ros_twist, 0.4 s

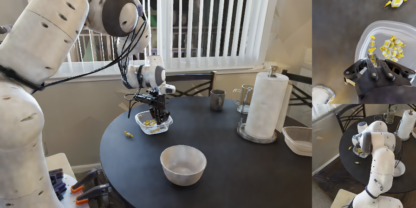R 583 261 23, 2 -14 -99, -10 98 -14, 21. Camera 46 -503 541, 51 76 -39, 83 -56 0

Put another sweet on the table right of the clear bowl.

twist: {linear: {x: -0.007, y: -0.048, z: 0.168}, angular: {x: 0.00, y: 0.00, z: -0.86}}
gripper: {position: 0.000}
